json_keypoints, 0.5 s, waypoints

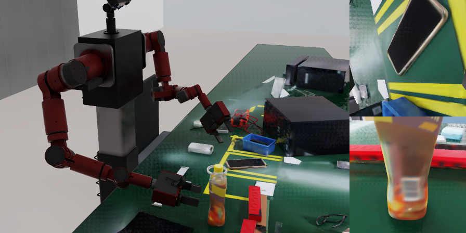R 577 -509 103, 96 19 -21, 20 -98 0, 78. L 549 49 109, 64 -46 -61, -60 20 -78, 78. Camera 943 -1741 866, -32 88 -34, 94 34 0
{"right": {"points": [462.3, -532.4, 127.8, 567.7, -461.3, 102.8, 586.9, -557.4, 102.4]}, "left": {"points": [471.8, 104.0, 182.4, 519.9, 59.0, 70.9, 578.1, 39.2, 146.7]}}

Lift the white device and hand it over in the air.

{"right": {"points": [462.5, -532.2, 128.5, 568.1, -461.3, 103.3, 587.1, -557.4, 103.0]}, "left": {"points": [421.5, 106.0, 225.4, 465.1, 63.6, 110.9, 537.9, 81.2, 174.1]}}
